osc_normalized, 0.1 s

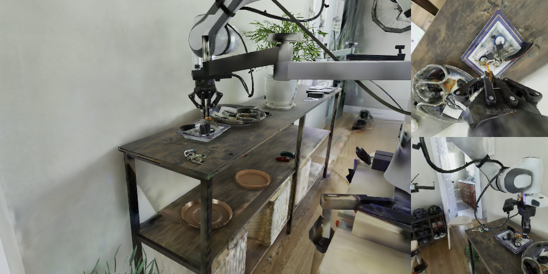R 656 -78 64, -3 -2 -100, 70 71 -3, 10. Camera 68 758 322, 55 -77 -32, -82 -58 0

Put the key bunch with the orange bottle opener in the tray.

[0.002, 0.005, -0.008, 0.004, -0.001, -0.004, 1.00]
